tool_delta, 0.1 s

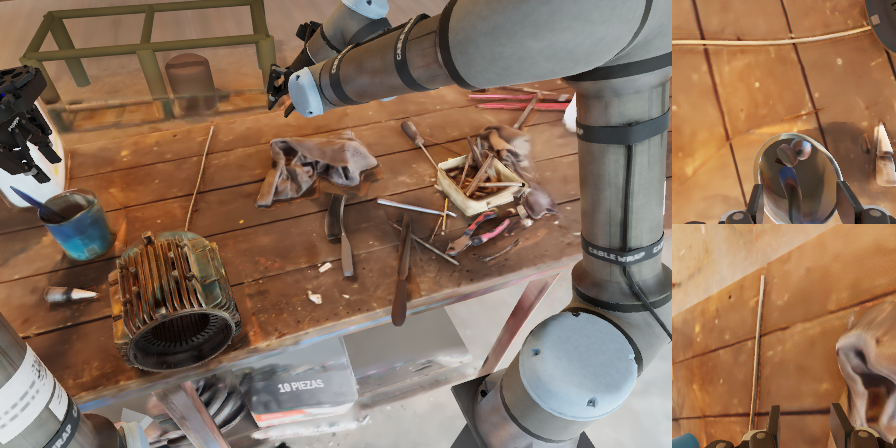R -124 535 837, -58 79 16, 81 57 13, 38. L -520 509 600, 21 98 1, 5 0 -100, 52. Camera 715, 0 74 67, 100 0 0

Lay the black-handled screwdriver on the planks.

R563614490474497491499 L500500500500500500501
